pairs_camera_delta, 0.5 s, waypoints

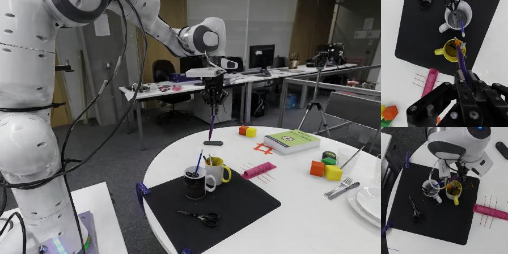R 95 -58 865, 2 97 24, -74 -15 66, 10. Camera 576, -3 -93 -37

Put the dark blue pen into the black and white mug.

position x=-77 y=+39 z=-26 rotation rx=-1.1 ry=-9.0 rz=-6.0 grip=-10
